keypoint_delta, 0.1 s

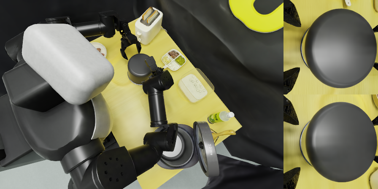R 53 893 382, -22 90 37, 85 -1 53, 92. L -60 896 554, 23 90 -37, -85 0 -53, 92. Camera 979, 0 96 28, 100 0 0

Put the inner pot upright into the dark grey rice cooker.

R496516501497498500497500501 L501515498500500499500500499
